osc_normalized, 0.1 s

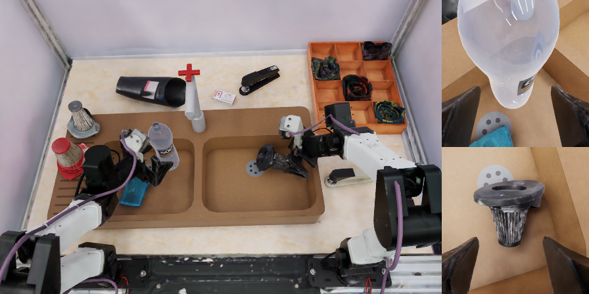R 296 -175 76, 23 75 -62, 96 -26 4, 74. L 297 184 106, 74 -61 -28, -63 -77 2, 79. Camera -167 -31 964, 49 4 -87, 0 -100 -5

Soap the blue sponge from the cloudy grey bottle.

[0.000, 0.000, 0.000, 0.000, 0.000, 0.000, -0.73, 0.014, -0.010, -0.007, -0.001, 0.006, -0.001, -0.73]
